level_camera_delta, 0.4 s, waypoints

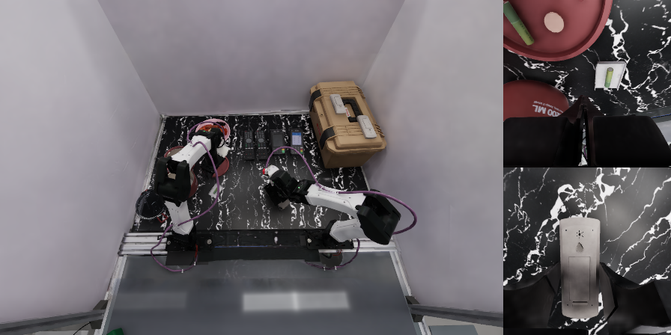R 113 908 380, -33 84 44, 77 -3 64, 49. L -200 882 468, -2 100 -4, 86 0 -51, 0. Camera 952, 0 86 50, 100 0 0

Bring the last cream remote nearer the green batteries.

R420494539514524512455 L500500500500499501500
